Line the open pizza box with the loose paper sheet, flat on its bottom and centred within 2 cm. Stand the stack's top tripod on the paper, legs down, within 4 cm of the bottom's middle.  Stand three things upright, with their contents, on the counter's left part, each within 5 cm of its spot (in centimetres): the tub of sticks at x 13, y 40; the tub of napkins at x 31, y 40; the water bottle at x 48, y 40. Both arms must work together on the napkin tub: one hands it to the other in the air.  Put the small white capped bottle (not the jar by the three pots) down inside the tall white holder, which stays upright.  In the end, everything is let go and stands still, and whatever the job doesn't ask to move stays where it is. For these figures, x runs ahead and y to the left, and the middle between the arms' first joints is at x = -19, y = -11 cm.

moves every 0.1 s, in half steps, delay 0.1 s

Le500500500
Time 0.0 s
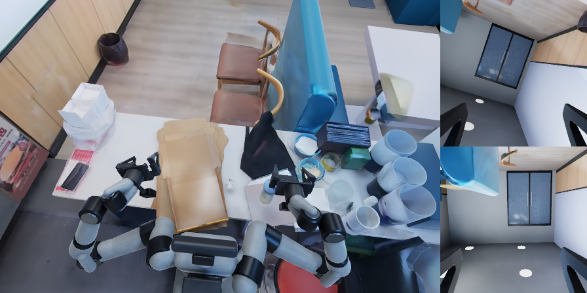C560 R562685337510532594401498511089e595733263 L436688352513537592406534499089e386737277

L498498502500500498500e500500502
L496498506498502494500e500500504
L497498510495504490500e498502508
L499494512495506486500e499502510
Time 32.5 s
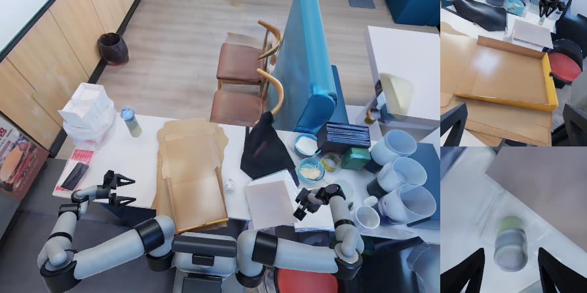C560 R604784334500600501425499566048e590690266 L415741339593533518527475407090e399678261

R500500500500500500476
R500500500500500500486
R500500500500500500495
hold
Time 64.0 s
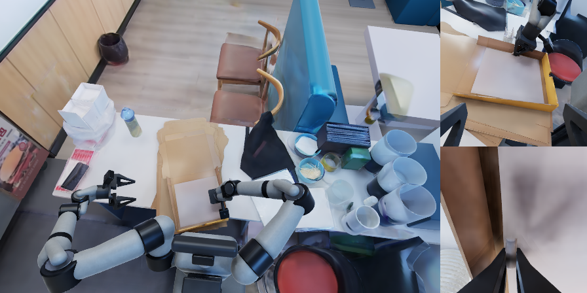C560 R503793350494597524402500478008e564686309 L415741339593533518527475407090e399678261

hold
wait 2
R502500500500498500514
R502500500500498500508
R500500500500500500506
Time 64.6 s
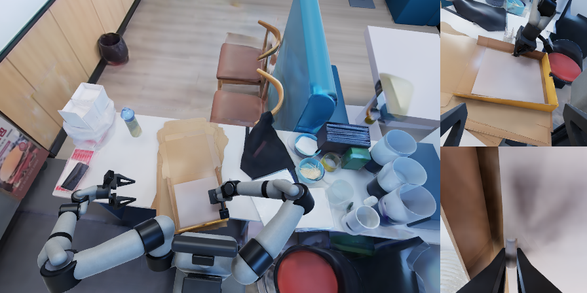C560 R502793350494597524403500478016e564686310 L415741339593533518527475407090e399678261

hold
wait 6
R500484498
R500470498
R498448498
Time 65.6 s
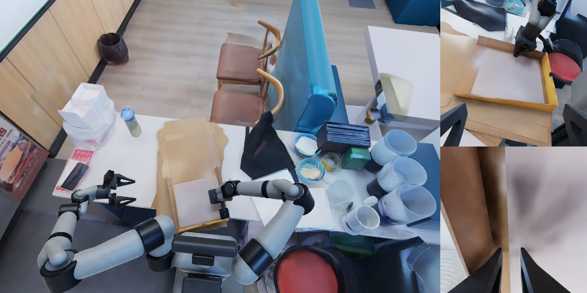C560 R503792349494597523403499477016e565684308 L415741339593533518527475407090e399678261

R496430504
R498422506
R502424506500504498500
R511426509496514498500
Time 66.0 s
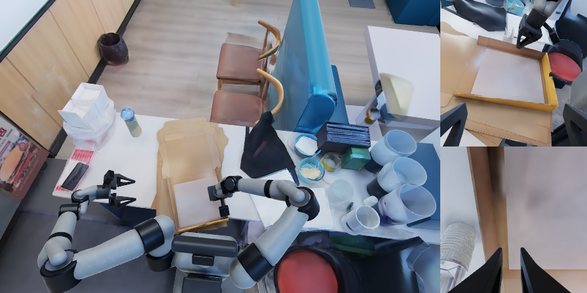C560 R502778350494597523402499478016e565679302 L415741339593533518527475407090e399678261

R517430515494524500500
R525444525492532500500
R532458530492536500500
R532472528490536501500
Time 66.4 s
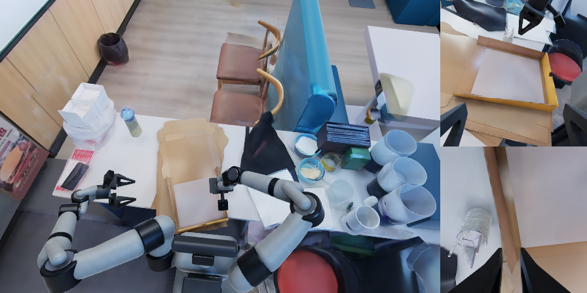C560 R506768353497598517400497498016e566675298 L415741339593533518527475407090e399678261

R531478526490538501500
R530482528490538501500
R530486528490538503500
R527488527490536503500
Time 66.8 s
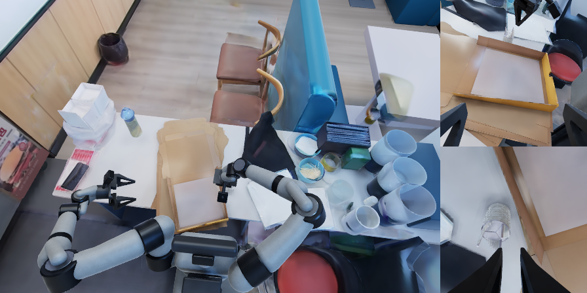C560 R511765357500600510403497524016e567675297 L415741339593533518527475407090e399678261

R525492523490532501500
R519490519494524500500
R509494510498514500500
R506494508496512502500
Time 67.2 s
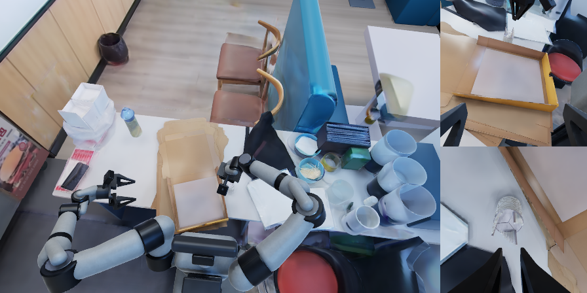C560 R515764360501600505408499539016e567676298 L415741339593533518527475407090e399678261

R509494510496512502500
R513492511496514500500
R511494509496514500500
R509492512498514500500
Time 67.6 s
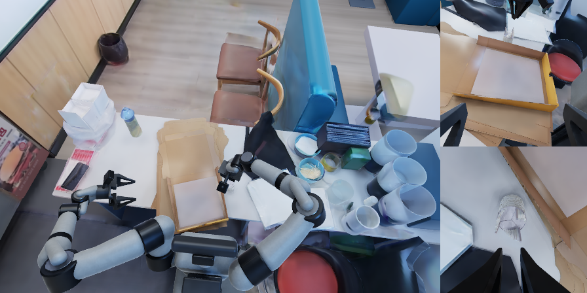C560 R517763362500600502411499547016e568676298 L415741339593533518527475407090e399678261

R511494511496514500500
R506494508498508500500
R502496506
R498496500
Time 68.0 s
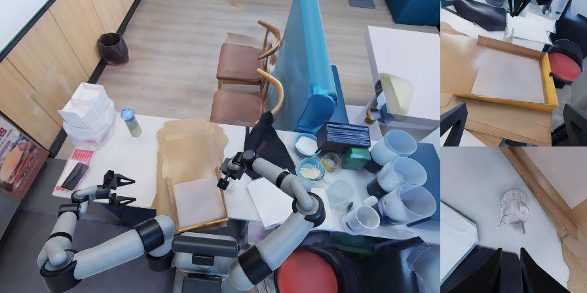C560 R518763363500600501414500551016e568677298 L415741339593533518527475407090e399678261

R498496500
R500496502
R500496502
R500496502
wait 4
R500516502500514500539
R502532504500528500539
R500546500498532502525
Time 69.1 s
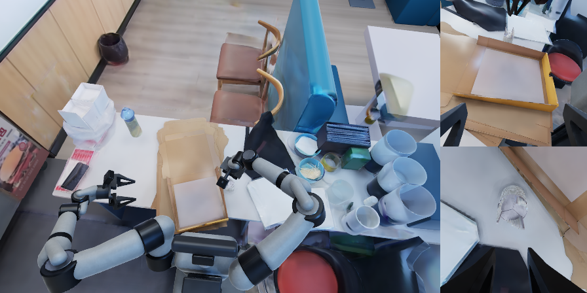C560 R520764365501600502421500561048e568677299 L415741339593533518527475407090e399678261

R496550496498526502506
R494538496498516502500
R492530496498506502500
R494528496
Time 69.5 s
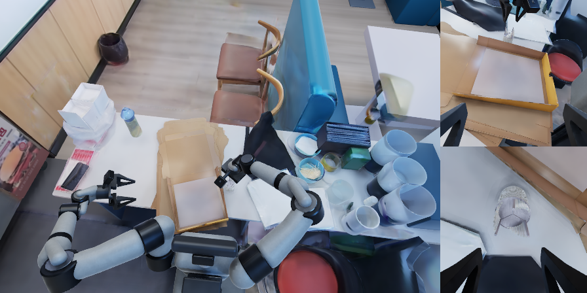C560 R520771365500600501430500571053e568679301 L415741339593533518527475407090e399678261

R496528496500502500500
R498522498
R498518500
R496520498
